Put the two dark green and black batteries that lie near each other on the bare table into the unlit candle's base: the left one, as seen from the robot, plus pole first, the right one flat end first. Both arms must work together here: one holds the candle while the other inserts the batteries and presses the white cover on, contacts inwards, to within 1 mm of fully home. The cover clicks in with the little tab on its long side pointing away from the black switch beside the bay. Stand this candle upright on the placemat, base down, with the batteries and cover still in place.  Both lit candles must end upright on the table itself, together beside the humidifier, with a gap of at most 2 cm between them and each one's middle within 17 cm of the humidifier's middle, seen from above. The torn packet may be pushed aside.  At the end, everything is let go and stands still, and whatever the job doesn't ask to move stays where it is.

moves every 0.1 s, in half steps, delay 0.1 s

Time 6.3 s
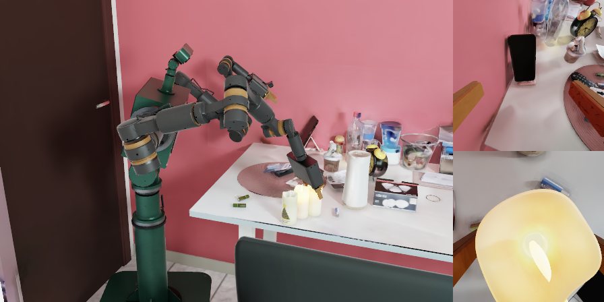C520 R578689641537592515537500407072e505583582 L557643799578562497495502400072e519674802 E500547

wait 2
R500500500500500500494
R500500500500500500494
R500500500500500500487
R500500500500500500487
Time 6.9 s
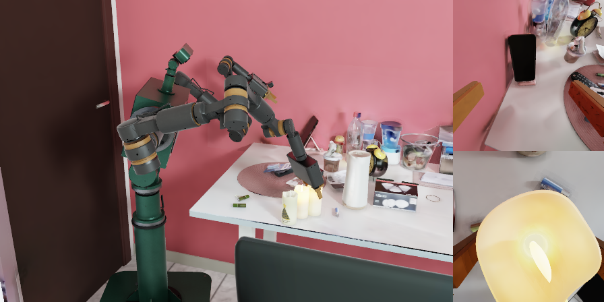C520 R578689641537592515537500407064e505583582 L557643799578562497495502400072e519674802 E500547

R500500500500500500487
R500500500500500500487
R500500500500500500487
R500500500500500500494
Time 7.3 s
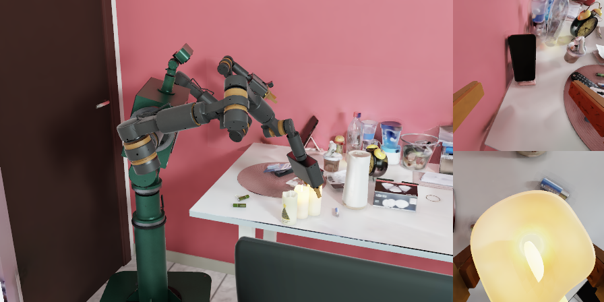C520 R578689641538591515537500407052e505583582 L557643799578562497495502400072e519674802 E500547

R500500500500500500494
R500482504500500500494
R502464508500500500504
R506444512
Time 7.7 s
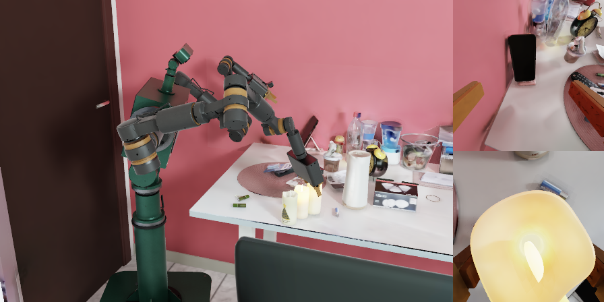C520 R578686641538592515537500407052e504582582 L557643799578562497495502400072e519674802 E500547

R508430514
R506458510
R502490502
hold
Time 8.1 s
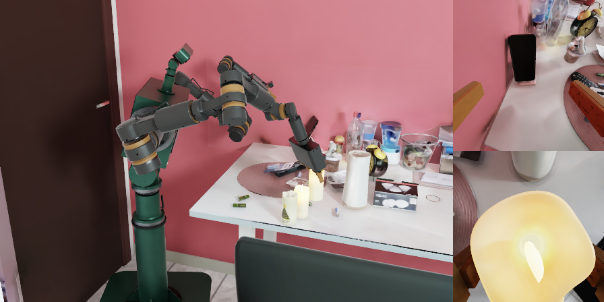C520 R579675643538591515537500407052e502580582 L557643799578562497495502400072e519674802 E500547

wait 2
R508502506e506506508
R531506521498504498500e521516529
R551512542496508498500e536530559
R564516564498510498500e543542581
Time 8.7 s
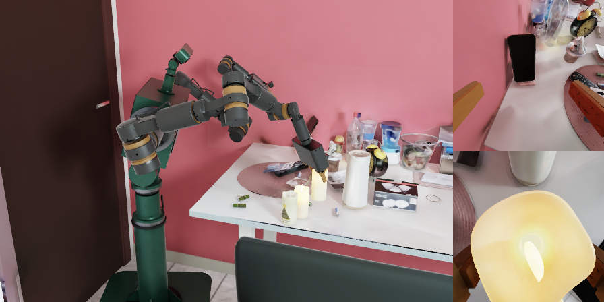C520 R584676646539591513535498406052e505582586 L558643799578562497495502400072e519674801 E500547

R565522580500514498500e545552594
R555528588500516500500e539560601
R541530591502514502500e531560599
R529528583504512502500e521554587
